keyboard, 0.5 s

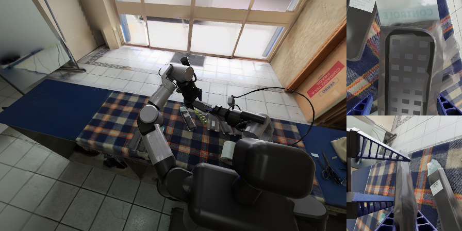R 198 606 520, -60 34 73, 59 80 10, 19. L 151 627 574, 40 91 9, 63 -34 70, 69. Camera 800, 0 79 61, 100 0 0

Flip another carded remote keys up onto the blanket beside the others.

R> f1 s1 k4 e2 j6 x19 L> d1 f1 x69
